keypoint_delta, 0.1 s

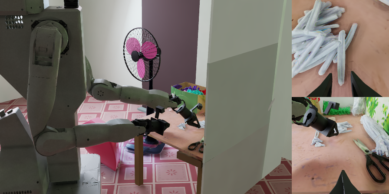R 118 753 1621, 71 26 65, 68 1 -74, 0. L 316 858 1849, 70 71 -2, -3 1 -100, 26. Base. Camera 879, 0 34 94, 100 0 0

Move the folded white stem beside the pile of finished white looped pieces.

R500500500 L500505496499501495500501504 B500500500
